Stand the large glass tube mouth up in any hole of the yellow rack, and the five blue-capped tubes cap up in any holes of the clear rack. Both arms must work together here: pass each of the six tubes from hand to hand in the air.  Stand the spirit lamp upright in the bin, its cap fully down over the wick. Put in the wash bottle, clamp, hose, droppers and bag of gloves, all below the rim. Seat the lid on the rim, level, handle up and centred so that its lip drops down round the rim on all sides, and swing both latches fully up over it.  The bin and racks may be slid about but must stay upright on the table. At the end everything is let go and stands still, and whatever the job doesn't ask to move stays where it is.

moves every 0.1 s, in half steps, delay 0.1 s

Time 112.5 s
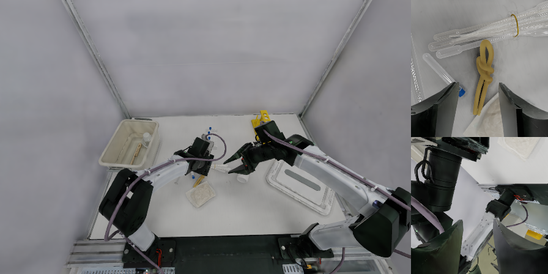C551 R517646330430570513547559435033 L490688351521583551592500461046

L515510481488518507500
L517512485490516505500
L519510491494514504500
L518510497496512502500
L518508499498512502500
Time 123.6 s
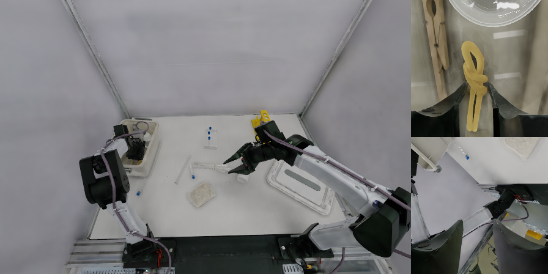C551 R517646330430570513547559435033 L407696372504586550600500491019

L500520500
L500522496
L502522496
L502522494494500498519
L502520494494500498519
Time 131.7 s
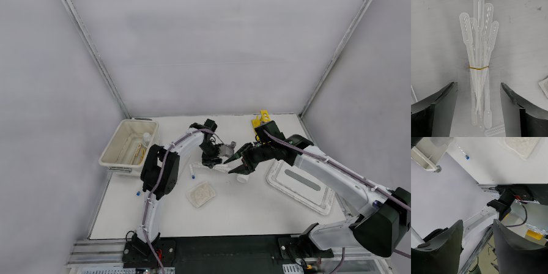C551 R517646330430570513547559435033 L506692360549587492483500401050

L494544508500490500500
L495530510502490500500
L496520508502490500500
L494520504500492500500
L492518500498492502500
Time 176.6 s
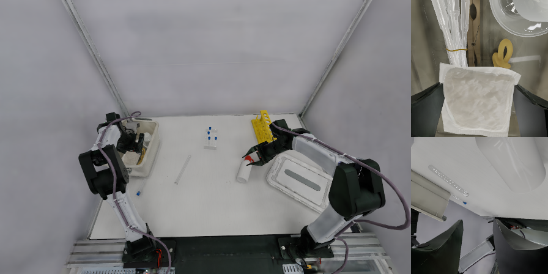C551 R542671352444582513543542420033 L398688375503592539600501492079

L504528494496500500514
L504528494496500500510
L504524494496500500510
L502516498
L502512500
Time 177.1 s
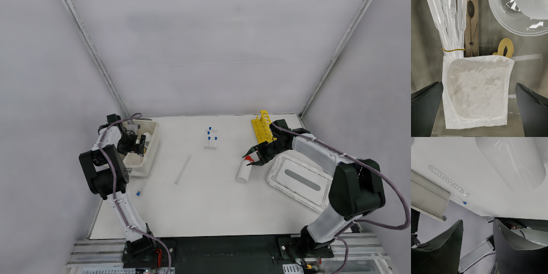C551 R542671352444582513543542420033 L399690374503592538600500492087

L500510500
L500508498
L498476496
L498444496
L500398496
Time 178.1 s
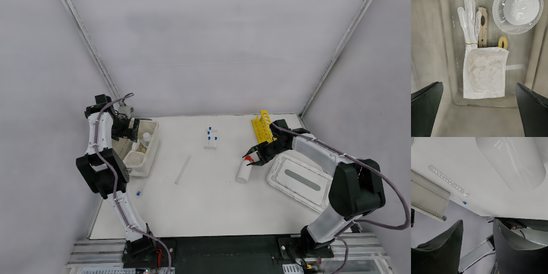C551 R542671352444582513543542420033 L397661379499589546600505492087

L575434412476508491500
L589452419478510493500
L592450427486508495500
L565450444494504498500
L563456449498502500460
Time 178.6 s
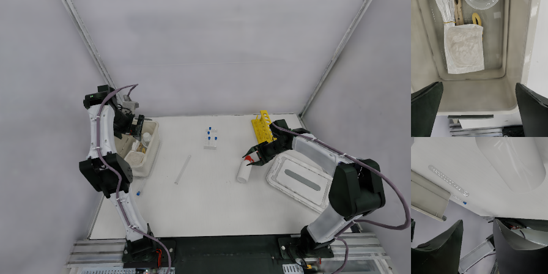C551 R542671352444582513543542420033 L410650371505593537599500485087

L565470454500502500460
L581484454496502500462
L564480472502502500489
L563480483506502500493
L559490483508500502500
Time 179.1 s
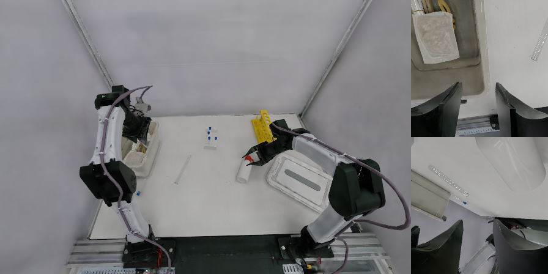C551 R542671352444582513543542420033 L425648364508594534598499480038

L571500480506500502500
L557494485506500502500
L560494493510502501500
L556502495510500501500
L565518490508500500500
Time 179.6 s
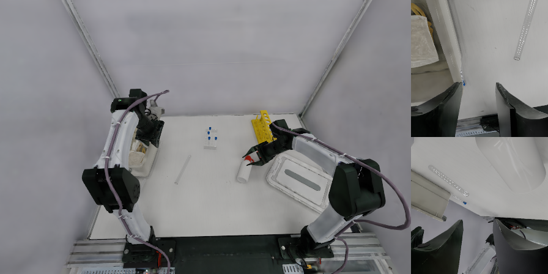C551 R542671352444582513543542420033 L438651360509594533597499477038

L552506495508500500500
L554510501510500501500
L550518507510498501500
L558532501508500500500
L546520503508500500500
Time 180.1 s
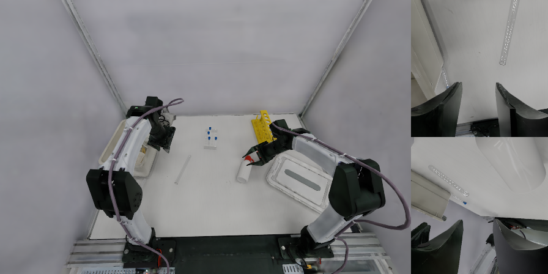C551 R542671352444582513543542420033 L450658358510594532597499474038

L544524508510500501500
L537528514512500501500
L545544513512502501500
L537530510510502499500
L533536518510502499500
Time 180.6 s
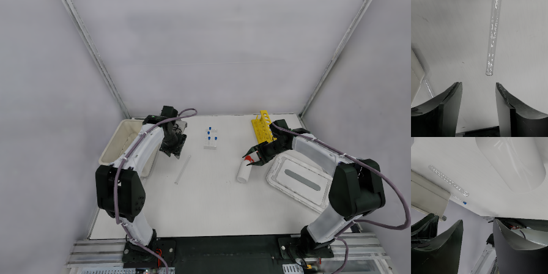C551 R542671352444582513543542420033 L459667358510594531596500471038

L525542525512500499500
L525558525510502499500
L521552519506502500500
L517548523506502500500
L509544527
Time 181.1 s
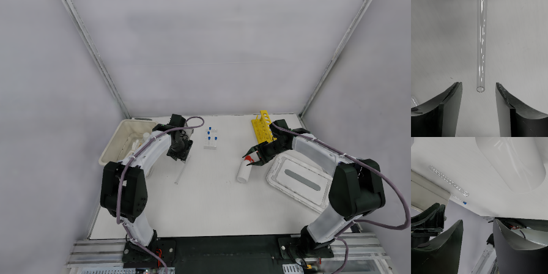C551 R542671352444582513543542420033 L466678359512593534595500468038

L505546522504502500500
L505542518
L503536516
L503528514
L503524512
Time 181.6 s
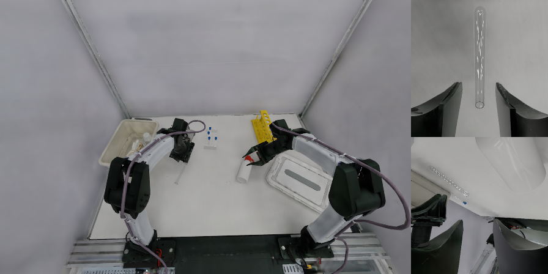C551 R542671352444582513543542420033 L467685361512593535595500467038

L501524510
L502526508500504502500
L500526506
L500520504
L500514504
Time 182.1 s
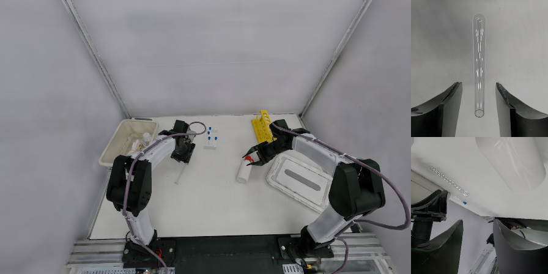C551 R542671352444582513543542420033 L467688362513593535594500467038

L500510502
L500508502
L500508502
L498510500
L498508500
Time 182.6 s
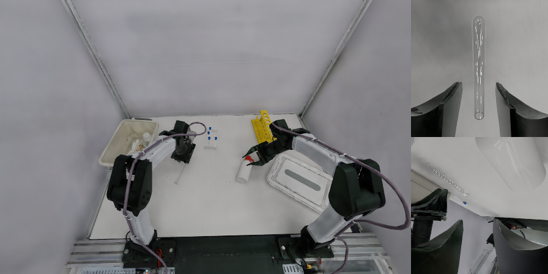C551 R542671352444582513543542420033 L467689363513593536594500467038

L498504500
hold
hold
hold
R513492479514504499500 L496526502
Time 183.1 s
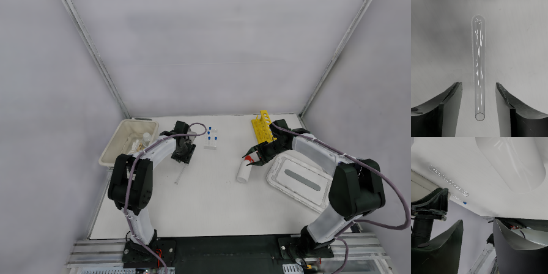C551 R542671352444582513543542420033 L467690363512593535594500466038

R524486457530508496500 L494552502500498500500
R536472438544512494500 L494560502
R537448444556514495500 L494554504
R532432462562516495500 L497528512
R530436468560518493500 L497512516508496498500
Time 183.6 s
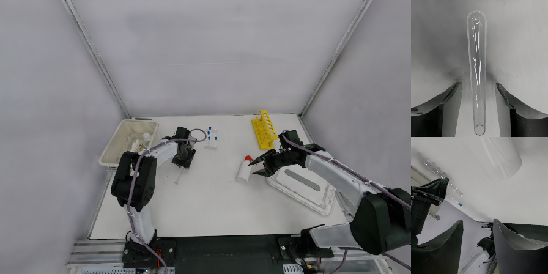C551 R547668340446579529541554427033 L467699361512594532594500466038

R530438468555522491512 L497504514506496498500
R528436467553524491512 L496504508
R528426473553526491509 L496502506
R527424477551528489500 L496502504
R524450493535524492500 L494502502
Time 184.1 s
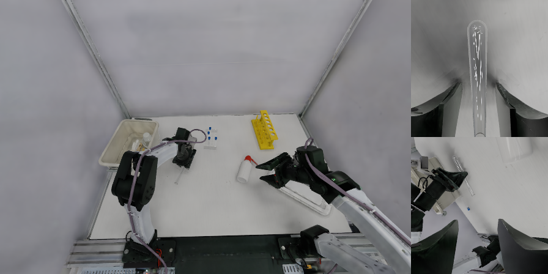C551 R550656330451567556538574444045 L467700363512593535594500466038

R524452497529528490500 L494502502
R526450497527532485500 L496500502
R522456499523528487500
R520430501531530488500 L498500500500498500462
R526406509537536488500 L500500500500498500462
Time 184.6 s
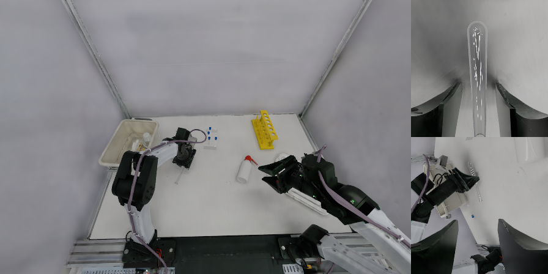C551 R550645325460556573540582459045 L467700363513593535594500466031

R523416511533534488500 L500500500500498500476
R517410517535536486500 L500488498500498500484
R521414527535542484500 L500476500500498500484
R518426529529540484500 L500472498500498500484
R502444542531540482500 L516448497492488492490
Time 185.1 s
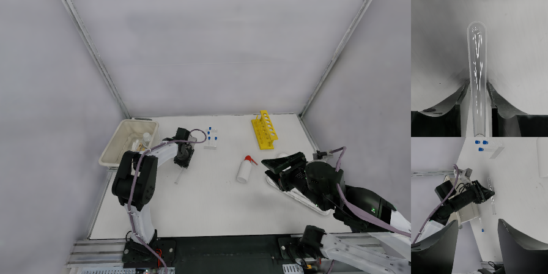C551 R548629323471542586542586472045 L467700363512593535594500466017

R497464558533544478500 L532424498487476485490
R499474550529538482500 L532424500489476485490
R489490549531534484500 L546428501487472481490
R493506552535532484500 L559444485479472479490
R495512548533530486500 L563450481477474479490
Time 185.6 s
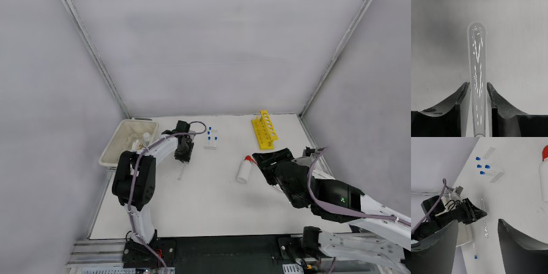C551 R542629330490535593551582475045 L470692365512593533598495479017

R496530542529526482500 L579448486477470475490
R496526536525522481500 L585448483473466472490
R503510524523518489500 L569458484477472477490
R505512522521518487500 L575456484477470477490
R503518522521518487500 L579456480475466475490
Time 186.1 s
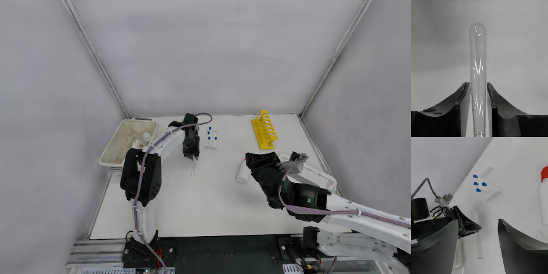C551 R540637335501525597557579479045 L481685365518594527598482495017

R505518520517516487500 L569460486479472479490
R503528518515516483500 L579456486477470477490
R503526518517516483500 L583454483475466475490
R507520514515514487500 L569458486479472479490
R507528514515514483500 L577456484477468477490
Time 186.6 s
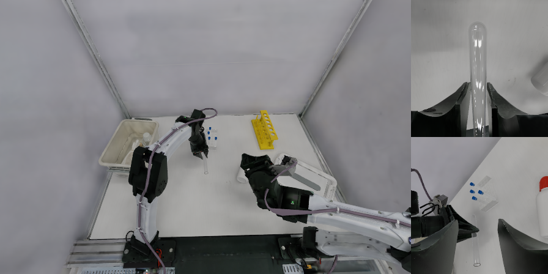C551 R538644339508517598563575482045 L494680365525595521594472517017

R505526516517516485500 L583452483475466475490
R507520512515516487500 L569458488479472479490
R508510508511512491500 L577456486477470477490
R512490503510510499500 L581452484475466475490
R514484501508510500500 L569456488479472479490
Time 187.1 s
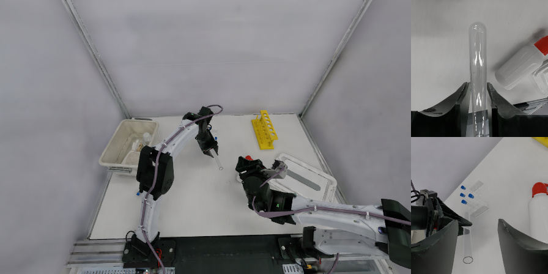C551 R536650341512511599569571484045 L506676365531593517586464537017

R516494501506508498500 L573454484479472477490
R516498499502508496500 L569454484479474477490
R514502499502506496500 L567454486479472477490
R510500499 L551460487483480483490
R506500498 L545462486485484485490
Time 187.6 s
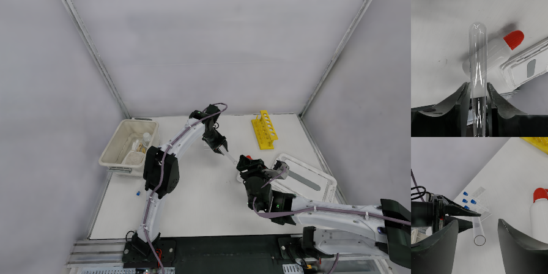C551 R538648341515508599568571484045 L517672365538591515575460553017

L541464486485486485490
L539464488487486485490
L537466484489490487490
L535468484489492487490
L533468486491492487490
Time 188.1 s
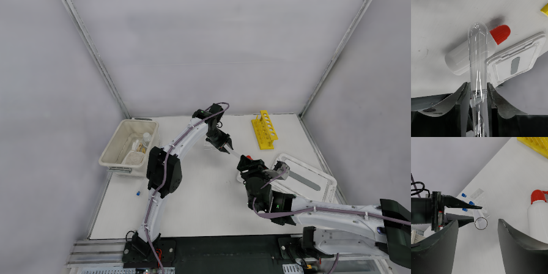C551 R538648341517507598569571483045 L523669365542590514566460563017

L531468486491494489490
L531468488491494489490
L529470488493496490490
L521474485494498492490
L515476483494500494490
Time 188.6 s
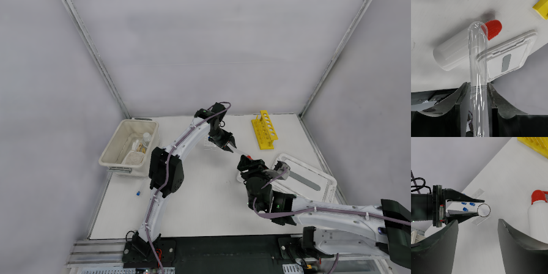C551 R539648341517507598568571483045 L526667365544589514561459568017

L513478485496502494490
L513478485496502494490
L513478485496504494490
L511478487498504494490
L509482490
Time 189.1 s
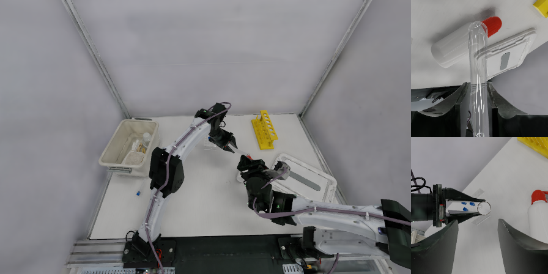C551 R539648341517507598568571483045 L527666364545588512560460569017

L504490494
L500492498
L498492500
L498494502
L498492502
L498492502
L498494502
L498494502
L498494502
L498494502
L498494502
R497514524500500502500 L498494502
R491528546502498504500 L498494502
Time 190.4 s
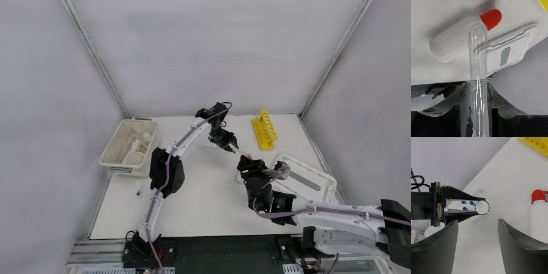C551 R538648341516507598569571484045 L528665363547588511560460569017

R489532553 L500494502
R489528551504498502500 L500494502
R485510547506496504500 L500494502
R485500549508496506500 L500496502
R489498545506498506500 L500496502
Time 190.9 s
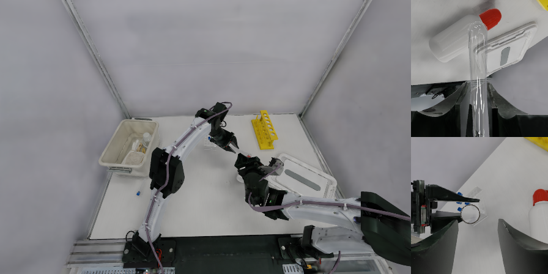C551 R537655348515508599569571484045 L528665363547588511560459569017

R490496537506500504500
R490490528506500504500
R491486524506500504500
R493482520506500504500
R495480518506500504500
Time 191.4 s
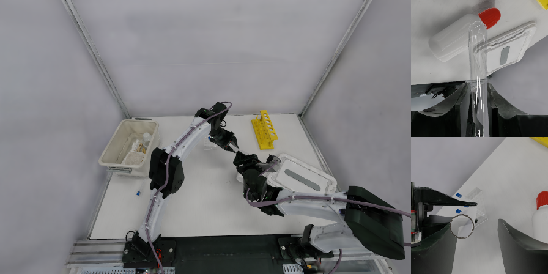C551 R537658352514508599569571484045 L528665363547588511560459569017

R495480516506502504500
R495482516506502504500
R497482514504502504500
R497484514
R498486508
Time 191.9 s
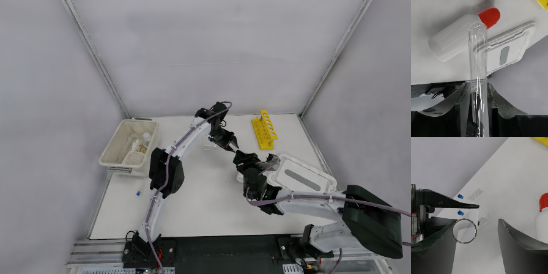C551 R536657353514507599568572485045 L528664363547588511560459568017

R498492504
R498500500500500500460
R498502500500500498460
R500502500500500500467
R500504500500500498483
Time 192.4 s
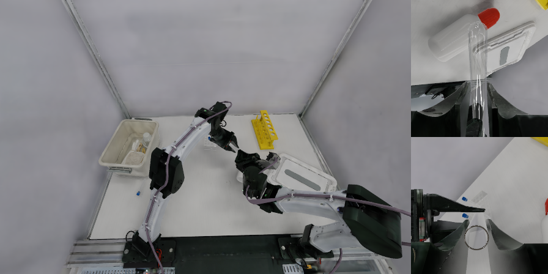C551 R536655354514506599567573486017 L528664363547588512560459568017

R500502498500500500483
R500502498500500500483
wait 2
L500502498498500500526
L500502498498500500526
L500502498498500500523
hold
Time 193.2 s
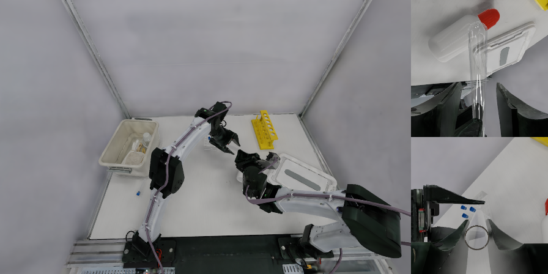C551 R536655354514506599567573486017 L528664364547588512560459568041

hold
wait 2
L480482503
L457460510
L439444513
L437460511
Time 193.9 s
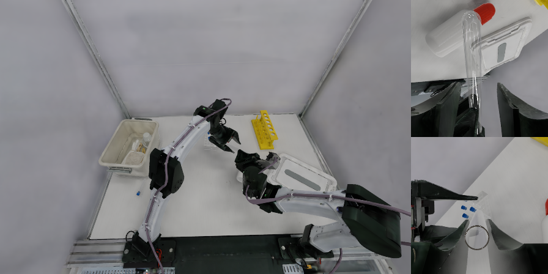C551 R536655354514506599567573486017 L527658364549586513559456568042

R522496501492500494490 L452498501492500508500
R544488504487498489490 L475530489487502509500
R560480503481496485490 L501550478495516518500
R568470504479494485490 L519558475507528522500
R566472510473490480490 L526564473513534527536
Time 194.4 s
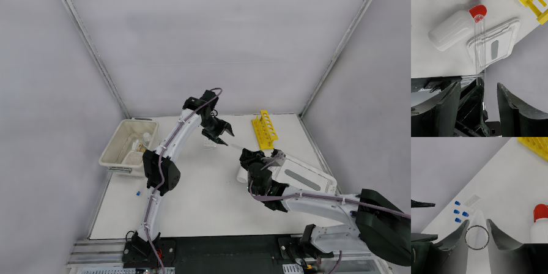C551 R543653355516510598570569482017 L521651367549586516558454567042

R563474520467486476490 L527568477514534529536
R561472527465486474490 L521568487516530529525
R560472531464482472490 L512568497516528529500
R554474531462480472490 L510564501519528527500
R554474531460480472490 L512562501519528527500
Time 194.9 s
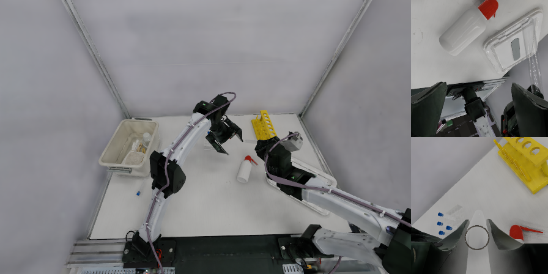C551 R558646362517523596577558472017 L526656361542589516574456551078

R550472535462480472490 L516562501521528527500
R546478541460478472490 L520562501523528525500
R544488542460478472490 L520560503523528525500
R544488544460480472490 L518564503523528525500
R543484546462480472490 L514568501520528529500
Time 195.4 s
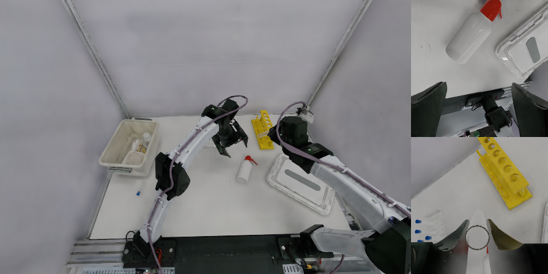C551 R570639373517539590585540466017 L530659359537590521585458532078

R541478548463480474490 L512572501518528529500
R538482544465482476490 L516574499522532531500
R534488540467484478490 L522580499526534534500
R528492536469484480490 L524586497528538536500
R530492536471486480490 L526586495530540538500
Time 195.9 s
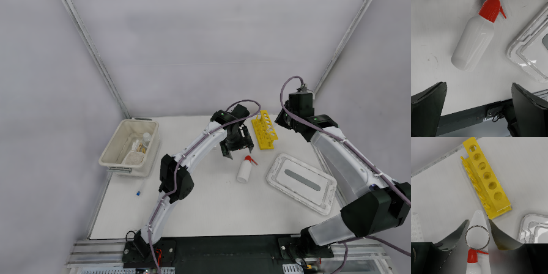C551 R579635386519553583591522465017 L535663356532591527593464511078

R526500538471488482490 L524584499530540538500
R522508539471488482490 L522584501532538538500
R516516539471488482490 L520586503532538538500
R514520537473490482490 L520586503532538540500
R513514519479492487490 L512570509526528532500
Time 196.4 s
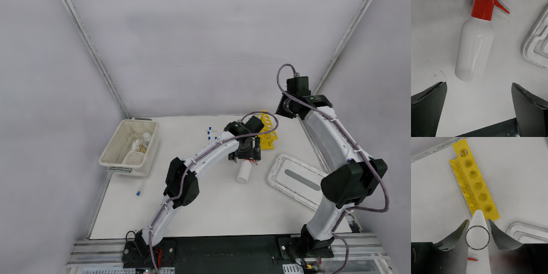C551 R583637397521563575594507468017 L541671352526590535596478483078

R510504501486494491490 L514566509526528530500
R509494486492496496490 L510570509526526532500
R507484486 L505564510522522529500
R507478490 L504556508517516523500
R504478492 L497552510511508519500
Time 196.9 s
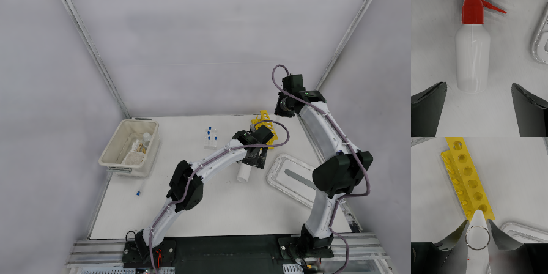C551 R584641399522568570595500470017 L545675351524587543594491466078

R506486498 L489552513507502516500
R506494502 L487548513505500516500
R506504504 L487548511505500514500
R506508506 L487548509503500514500
R504512508 L490544507501500512500
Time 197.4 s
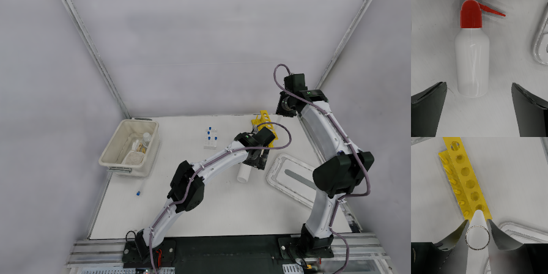C551 R585640399522568569595499470017 L546676352523586545593495463078

R503514510 L494530504502500508500
R501512512 L498512502
R501506512506498502490
R499500510506500502490 L504490500
R498496508506500502490 L504490498
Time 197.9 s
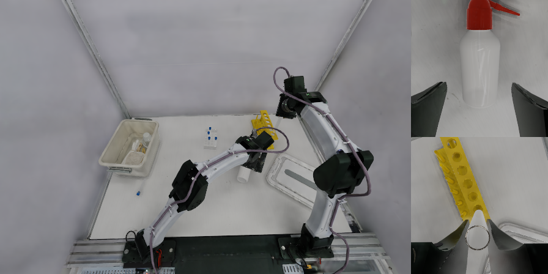C551 R587643400522569569596499470017 L544682353518587546593500463078

R498498508 L504490496
R496496508 L502490496
R496498508 L502490498
R498498506 L500492498
R498500504 L500492500
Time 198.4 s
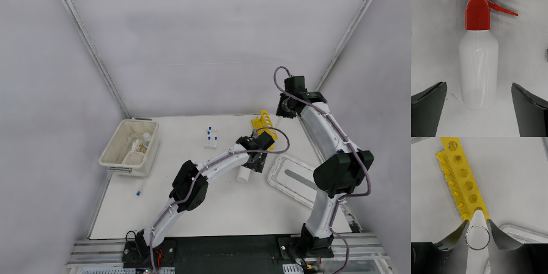C551 R587643400522569569596499470017 L545682353518587546593500462078

L500492500
R498494500 L500492500
R498496498 L500492500
R500496496 L500492500
R500496496 L500492500
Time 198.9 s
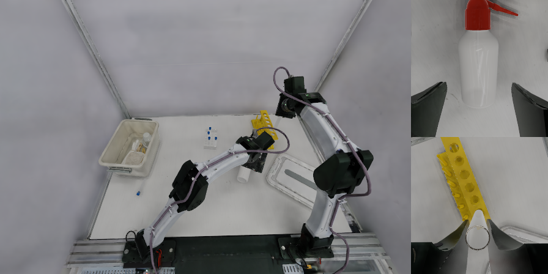C551 R586644401522568570596500471017 L545682353518587546593500462078

R500494496 L500492500
R500492498 L500492500
R500492498 L500492500
R500498496 L496516504
R500506496 L492540506500496498500
R502514496 L494564506
R502518498 L500576506
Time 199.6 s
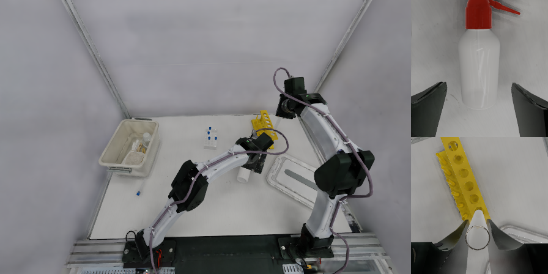C551 R587644400522568570596500471017 L544685352518587546593501462078

R502518502 L507564510
R502514504 L509550513
R502510506 L509536513
R502508506 L506532508
R502512506 L502530506
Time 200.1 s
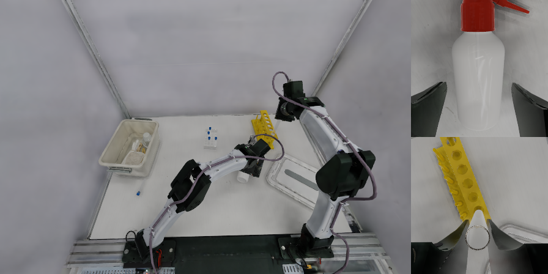C551 R586648400522569570596499471017 L544693352519586546593500462078

R502516504 L498530504
R502532504 L496530502
R502544504 L496528500
R502556504 L496528500
R502558508 L496526500
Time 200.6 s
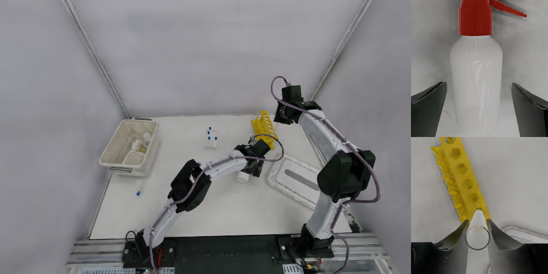C551 R587653399522568570596500471017 L545693353520586547593499462078

R501556510 L494526502496498504460
R501550510 L496526500496498504460
R501540512 L496510500496498504460
R501530512 L496496500496498504460
R501514512 L472476500498498504460
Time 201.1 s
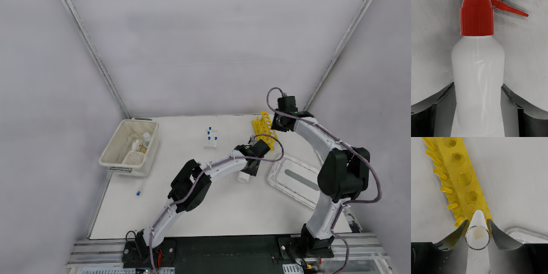C551 R587665399522570568596499471017 L545693353520586547593499462048

R501508510 L450456503498496506460
R502506508 L430438506498494506490
R502504506 L434438504500494504490
R502504506 L428428506502496502490
R502502504 L426428504504498502490
